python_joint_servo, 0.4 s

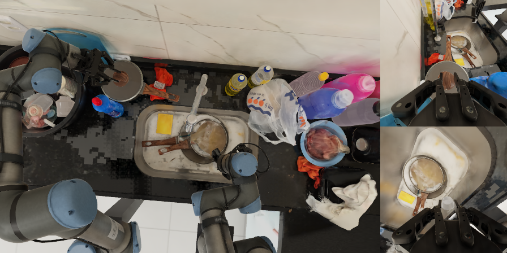R joints -74 -89 -137 -47 101 70, 355 -229 231, -12 17 -98, -82 -57 0, 35. L joints -70 -123 -74 -93 58 -235, 675 207 349, -10 -60 -80, -99 17 0, 31. Camera 456 -100 1331, 5 0 -100, 8 -100 0
right.servo_j([-1.289, -1.557, -2.393, -0.824, 1.769, 1.221])
right.gripper.move(0.035)
left.servo_j([-1.222, -2.146, -1.297, -1.628, 1.018, -4.107])
left.gripper.move(0.031)

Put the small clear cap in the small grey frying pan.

right.servo_j([-1.320, -1.889, -2.227, -0.664, 1.766, 1.189])
right.gripper.move(0.000)
left.servo_j([-1.353, -2.051, -1.499, -1.477, 1.030, -3.727])
